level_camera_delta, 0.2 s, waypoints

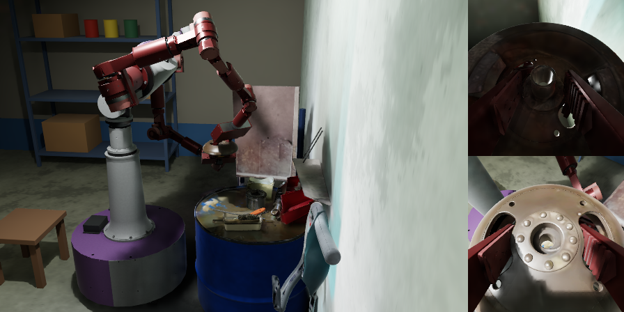R -61 588 1774, -43 71 56, 80 1 60, 57. L -62 614 1784, 11 -62 -78, 99 0 14, 38. Camera 923, 0 34 94, 100 0 0

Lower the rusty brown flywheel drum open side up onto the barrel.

R500500500500500500459 L500496494501501499462
